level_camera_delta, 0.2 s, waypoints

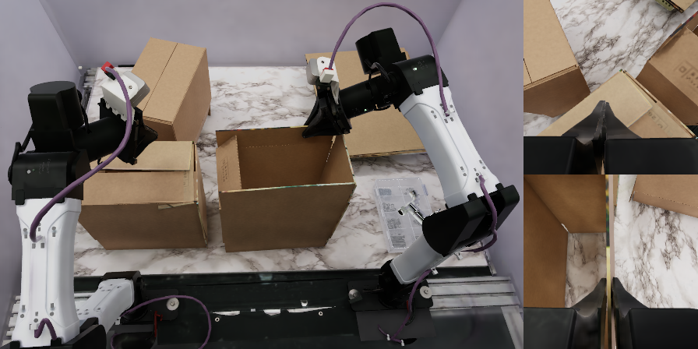R 118 614 470, -87 49 -5, -6 -1 100, 7. L -189 587 430, 56 42 72, 79 0 -61, 0. Camera 933, 3 86 51, 100 -4 0

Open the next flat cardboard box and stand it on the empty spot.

R500488500498498506507 L500500500500500500500
